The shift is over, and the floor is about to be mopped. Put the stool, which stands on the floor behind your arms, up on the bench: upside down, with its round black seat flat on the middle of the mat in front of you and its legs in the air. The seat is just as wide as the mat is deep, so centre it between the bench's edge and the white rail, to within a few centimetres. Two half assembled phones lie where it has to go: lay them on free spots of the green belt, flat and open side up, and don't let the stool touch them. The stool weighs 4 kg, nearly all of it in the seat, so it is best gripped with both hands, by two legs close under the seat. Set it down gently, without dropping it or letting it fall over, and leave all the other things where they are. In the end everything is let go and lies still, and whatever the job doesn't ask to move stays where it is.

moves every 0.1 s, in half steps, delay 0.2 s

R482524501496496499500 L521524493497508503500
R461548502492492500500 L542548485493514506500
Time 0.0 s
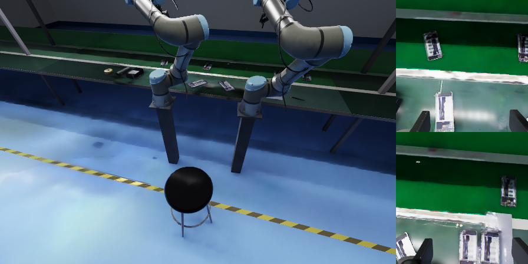C544 R622578582509587548598500482088 L433579619508587548598502480087

R435582502485486500500 L570580474488524509500
R424594501481482499500 L581592469484528510500
R412608502479480497500 L593608466482532511500
R410612502479480497500 L595610466482534511500
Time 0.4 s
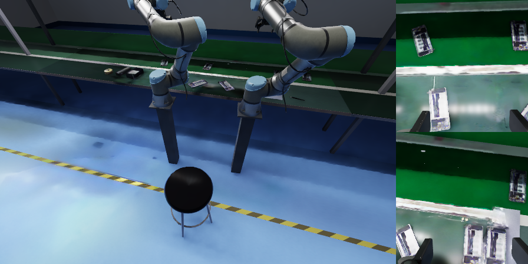C544 R614588582506590543599499488088 L442589616509590542595504471087

R408616503479480499500 L596614465482534511500
R408614503479478499500 L596612463483534513500
R408614503479478499500 L596612463483532513500
R406614503479478497500 L596612463483534513500
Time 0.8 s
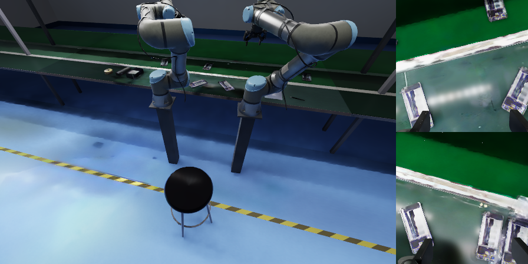C544 R595611582502596529600497504088 L461612609510595528585506448087

R408614503479480497500 L596614465480534511500
R408614503479480499500 L596614465480534511500
R408614503479480499500 L596612463482534511500
R408614503477478500500 L596612463483534513500
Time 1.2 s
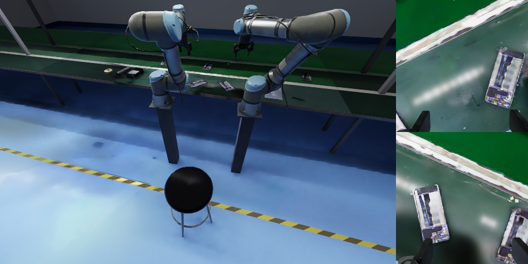C544 R580629583501598518599497516088 L477630604508598516573505432087

R407614501477478498500 L596612463483534513500
R409614500479478497500 L594614464483532513500
R442574500487486499500 L560572477489522507500
R475532500494494500500 L524530490495508503500
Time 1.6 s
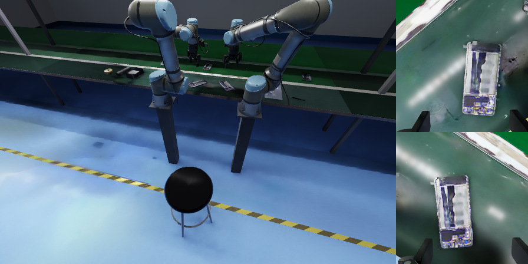C544 R563650583500600504596499529088 L494650597502600504557502418087

hold
hold
hold
hold
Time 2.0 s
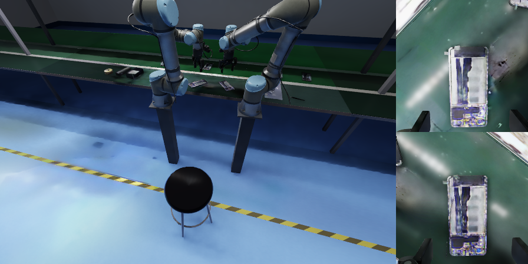C544 R558657583500600500594500534088 L499657595500600500552500414087

R500528498 L500528498
R499556496 L497556497
R500582494 L494584493
R500586494 L494588493
R502592491 L494592491
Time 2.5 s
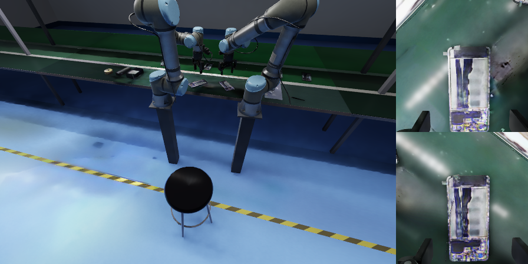C544 R558665583500600500594500534088 L499665595500600500552500414087

R502592491 L494590491
R502558493 L497556495
R501524496 L499526496
hold
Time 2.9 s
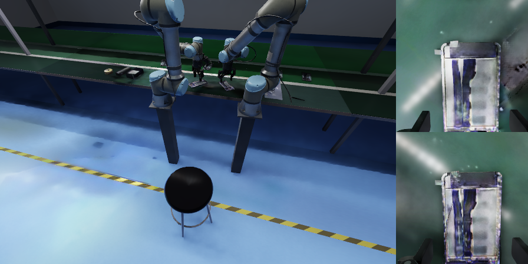C544 R558680582500600500594500534088 L498680594500600500552500414087

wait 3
R502510500 L501510498
R504518499 L501520498
R502524500 L501526498
R502524500 L501526498
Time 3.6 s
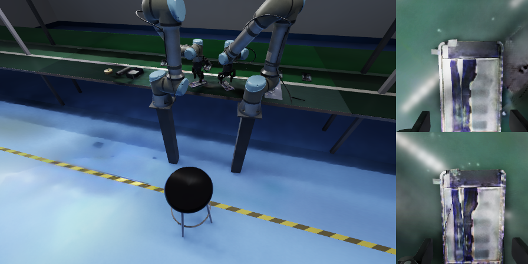C544 R558682581500600500594500534088 L498682593500600500552500414087

R500520500 L500520498
R500514500 L500514498
R500506500 L500506498
hold
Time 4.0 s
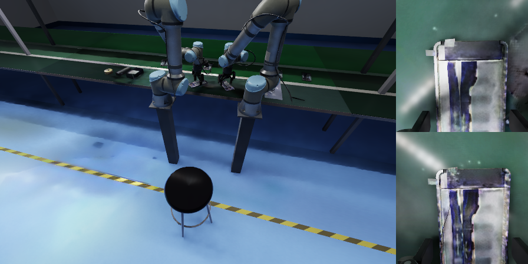C544 R558685581500600500594500534088 L499685593500600500552500414087

hold
hold
R500500500500500500478 L500500500500500500479
R500500500500500500478 L500500500500500500479
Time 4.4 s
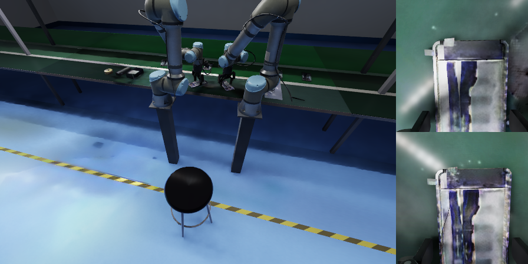C544 R558685581500600500594500534088 L499686593500600500552500414087

R500500500500500500480 L500500500500500500481
R500500500500500500490 L500500500500500500491
R500500500500500500490 L500500500500500500491
R500500500500500500490 L500500500500500500491
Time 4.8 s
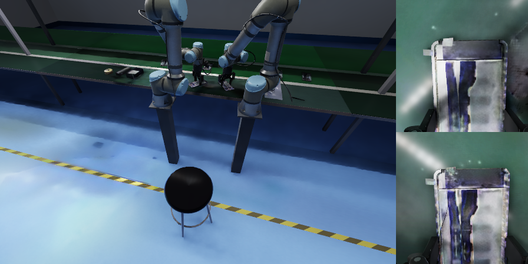C544 R558685581500600500594500534076 L499686593500600500552500414076

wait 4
R500492500 L500492500
R500484500 L500484500
R500466500 L500464502
R499452502 L501452504
R499446502 L501444504
R499448502 L500450502
R499468502 L500468502
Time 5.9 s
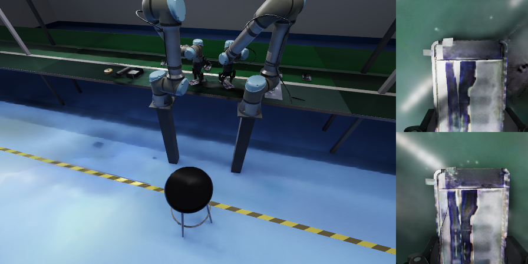C544 R559679581500600499594500534076 L498680593500600500552500414076

R499484502 L500486502
L500496502
L500496502
hold
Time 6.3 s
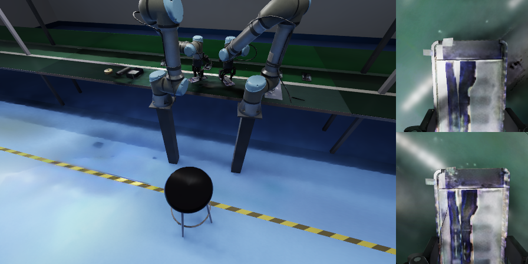C544 R559674581500600499594500534076 L498675593500600500552500414076

hold
hold
R508498533500506500490 L494500534500492500490
R517498566500514500490 L489500569500484500490
R529500608500524500490 L481500612500474500490
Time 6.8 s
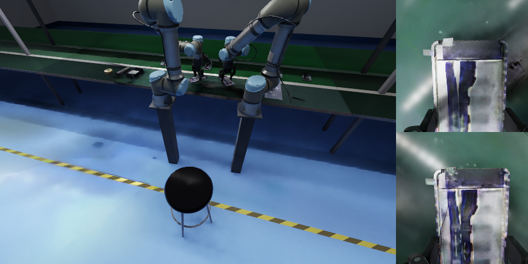C544 R559674582500600500594500533076 L498674594500600500552500415076

R535500623500528500490 L478500627500470500490
R539500637500532500490 L476500640500468500490
R539500637500532500490 L476500640500468500490
R537500639500532500490 L476500642498468500490
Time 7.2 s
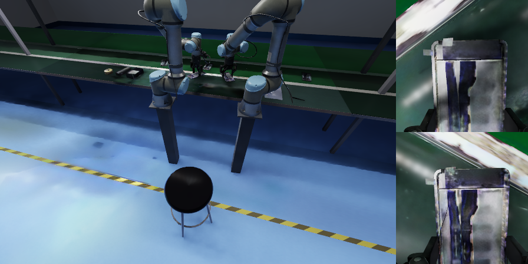C544 R564673601500600500598500519076 L495674613500600501565500424076

R539500637500532500490 L476502642498468500490
R537500637500532500490 L476502642498468500490
R539502637500532500490 L476502642500466500490
R537502637498532500490 L476502642500466500490
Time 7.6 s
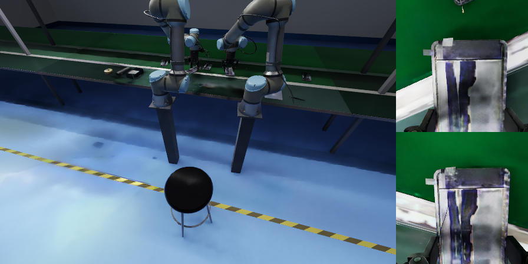C544 R571673630500600500600500496076 L490673643500600500580500440076

R539502637498532500490 L476502642500466500490
R530524612498526500490 L476502642500468498490
R524550587500520498490 L476502640500468498490
R513562542500510498490 L480524616500474500490
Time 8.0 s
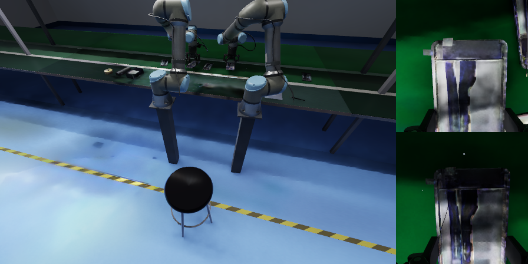C544 R578673655500600500597500477076 L486673670500600500591500459076

R505556521 L484548593498478500490
R502542500 L491562546498488500490
R501534498 L495558522
R501518498 L500544498
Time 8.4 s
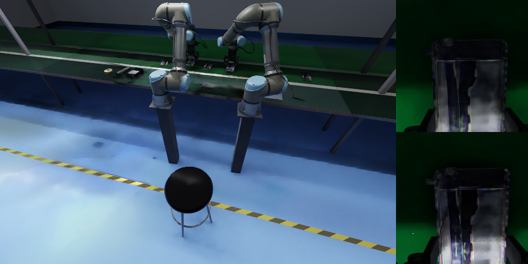C544 R580682660500600500596500472076 L483678687500600500596500471076

R500510498 L499536496
R500504498500500500514 L500520498500500500514
R500504498500500500512 L500512498500500500512
R500504500500500500511 L500506498498500500512
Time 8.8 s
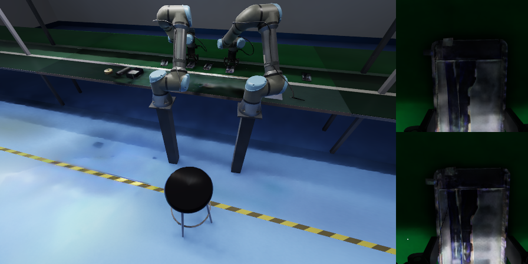C544 R580685660500600500596500472076 L483685688500600500596500472076

L499504496
L500504498
L500504498
hold
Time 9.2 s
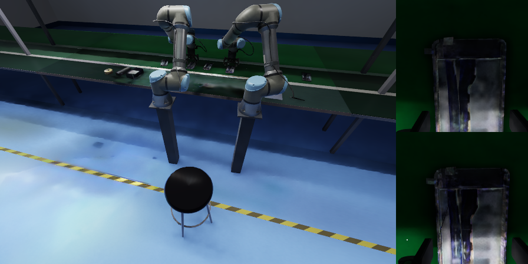C544 R580685660500600500596500472087 L483685688500600500596500472088

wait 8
R500486500 L500486502
R499472502 L500472502
R496438499498502500500 L498438499500498498500
R491414498 L493412496497498497500
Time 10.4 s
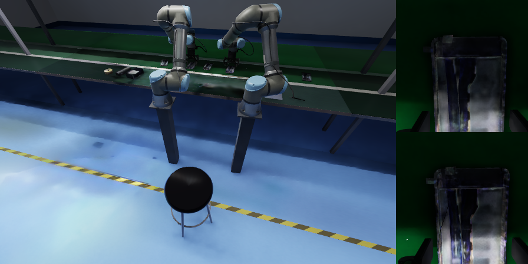C544 R580685660500600500596500472087 L483685687500600499596500472088

R479392474494504501500 L476392463487492491500
R468390454490504501500 L462388433480486485500
R452408423484508502500 L443404391470478479500
R444430409482510501500 L436424370465472476500
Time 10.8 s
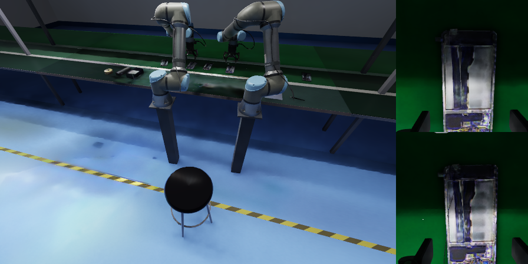C544 R578670657500600497596499471087 L480671683503600493597495475088

R437460390482512501500 L428450353463466474500
R436476384481512499500 L427462349462462472500
R431494375482514501500 L426476345462458472500
R428500372481516499500 L426478345463456474500
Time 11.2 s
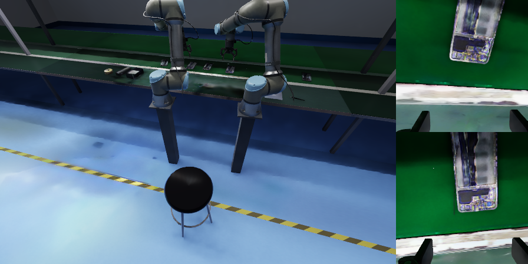C544 R566658638499599484593495464087 L467658655524593471597475500088

R426506364484516500500 L426484345466452478500
R428510361485516500500 L424488348466450480500
R425512358488516501500 L421496349469450483500
R425512358490516502500 L417500352470452487500
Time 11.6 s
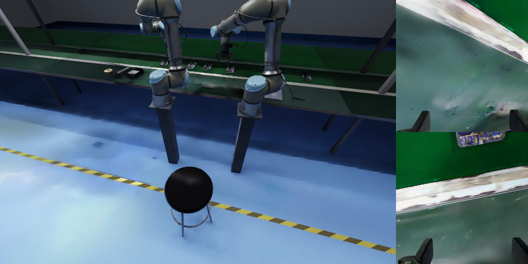C544 R554659617498597474590490457087 L455655630545581462589465531088

R425510358493514504500 L415508352474456494500
R425510360496514507500 L413512353475460498500
R425512360496514509500 L413520353476464504500
R427516359499514511500 L415524352477466506500
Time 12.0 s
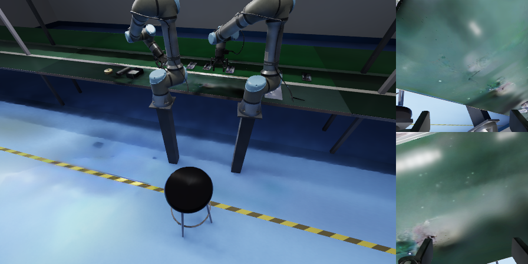C544 R539662587493595468585489448087 L438656599563569464570470565088

R430520361497512511500 L417532352477468508500
R430522363497510513500 L419536351478470510500
R432526360495506514500 L421540351476474510500
R434530360495504514500 L425542352474476513500
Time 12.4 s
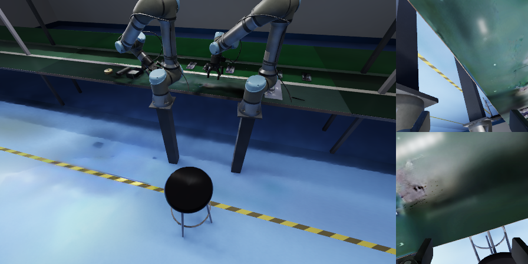C544 R527665565485593467581493442087 L424661574567566467558482580088

R438536359493502512500 L427544349472476513500
R440538360491502513500 L427546349472476513500
R445542357490500511500 L429548349470478512500
R449548356489496507500 L431552348472478511500
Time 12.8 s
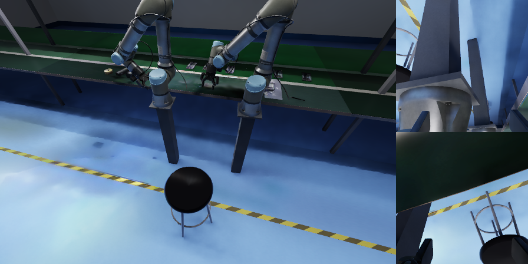C544 R515671539476591465580498440087 L411669547567566466545500589088

R457552354491494504500 L435554349472476511500
R461556355490492502500 L437558349474476511500
R470558355490492501500 L443562349471476509500
R473560358491492498500 L448566350473478509500
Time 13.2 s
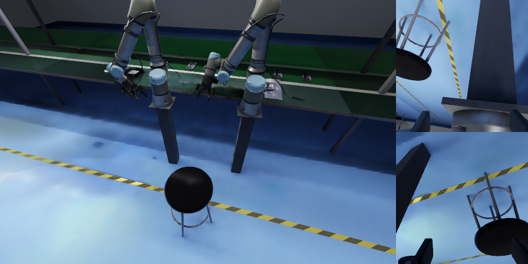C544 R505679513473587459582498442087 L398678519568564464531519593088

R479560361494492500500 L454572349474478511500
R484560364496492501500 L456576348474478513500
R489560367495494503500 L460580349473478515500
R491558366495494503500 L462582351471478516500
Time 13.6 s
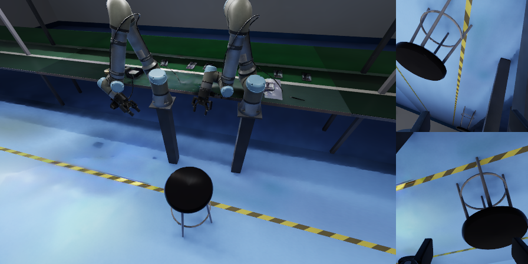C544 R500690487475585453585495447087 L389691491569562463516537592088

R496556371494496508500 L467582354471480516500
R497550373494498510500 L468582356471480518500
R500540395493500512500 L471570377475484517500
R500530411492500510500 L476558397477486516500
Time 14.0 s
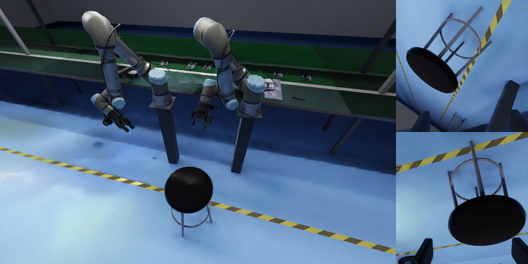C544 R498702459473581449587497450087 L381708461568562461497555583088

R501518446494500508500 L483536434484492510500
R501512463495500505500 L488522453489494507500
R499504486 L493508479495498503500
R500502494 L497502488
